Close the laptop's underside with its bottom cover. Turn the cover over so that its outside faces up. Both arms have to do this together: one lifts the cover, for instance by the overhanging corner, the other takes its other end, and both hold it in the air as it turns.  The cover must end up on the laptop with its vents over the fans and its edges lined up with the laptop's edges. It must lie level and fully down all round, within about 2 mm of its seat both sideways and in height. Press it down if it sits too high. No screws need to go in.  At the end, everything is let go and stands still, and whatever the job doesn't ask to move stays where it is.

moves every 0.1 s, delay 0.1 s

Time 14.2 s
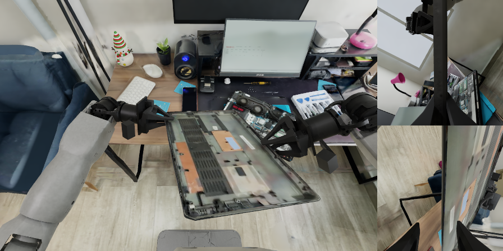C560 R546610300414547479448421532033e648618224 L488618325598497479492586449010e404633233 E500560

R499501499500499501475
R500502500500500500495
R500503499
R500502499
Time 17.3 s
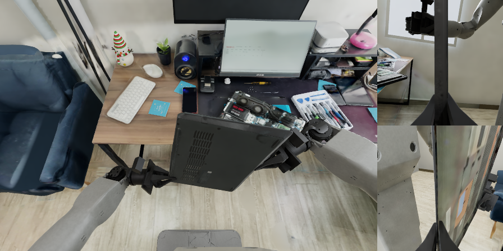C560 R544627292413503451452507587003e652612229 L489658293596472493488481402010e400633202 E500560

R493506503480501501498 L492501488480502501492
R493504504480501501498e496505504 L491499490480502501492
R492504505480502501498e497504504 L490496490480502501492
R493502506481501501498 L490493492481502501492
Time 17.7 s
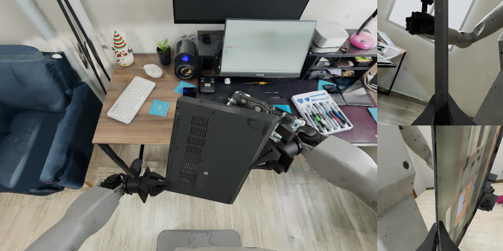C560 R542629294411488456454532583003e649615229 L485658288596472499485454412010e395628198 E500560

R493501506481501501498 L490492493481502501492
R490501506480501502498 L487491494481502502492
R489501506480502502498 L486488494481503502492
R489500506480502502498 L485486495480503502492
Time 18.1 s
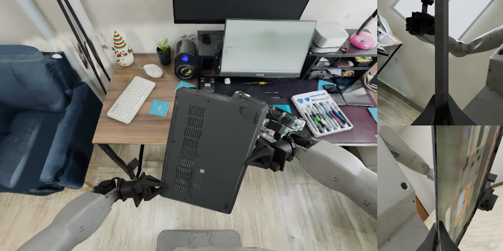C560 R539629298410476464456553573003e647618230 L482654286596474504484432429010e388621195 E500560

R489500506480501502498 L485485496480502502492
R488499507480501503498 L485483497481502503492e481477492
R487498507480501503498 L484482498481502503492e481476494
R487497507480501503498 L484480499481502502492
